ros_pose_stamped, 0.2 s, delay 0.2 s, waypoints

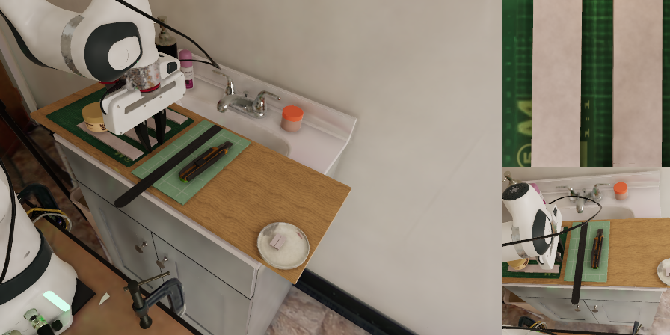R 360 54 30, 0 0 -100, 100 -3 0, 28. Camera -36 -420 533, 63 34 -70, 53 -85 7
pose: {position: {x: 0.3598, y: 0.0539, z: 0.0297}, orientation: {x: -0.717, y: -0.697, z: 0.000, w: 0.001}}
gripper: {position: 0.0283}

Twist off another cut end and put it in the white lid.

pose: {position: {x: 0.3640, y: 0.0505, z: 0.0321}, orientation: {x: -0.620, y: -0.784, z: 0.001, w: 0.000}}
gripper: {position: 0.0173}
